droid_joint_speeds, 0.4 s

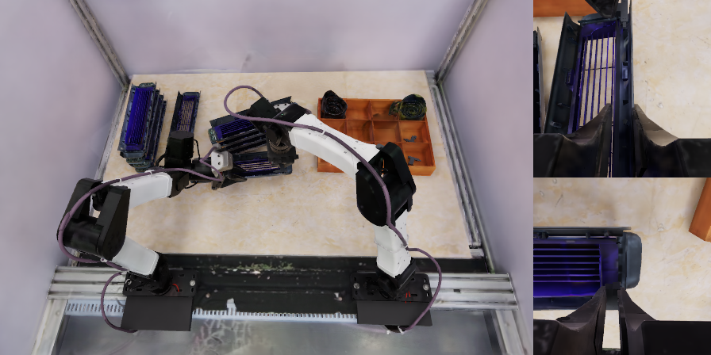R joints 46 112 98 -58 16 37, 316 -22 123, 38 3 -92, 10 -99 1, 11. L joints -15 86 35 14 60 44, 285 89 103, 15 -94 -30, -98 -10 -16, 18. Camera -184 -40 956, 48 6 -88, 3 -100 -6

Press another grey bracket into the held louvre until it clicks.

[-0.01, 0.01, 0.01, 0.02, -0.01, 0.00, 0.94, 0.00, 0.00, -0.01, 0.00, -0.01, 0.01, 1.00]
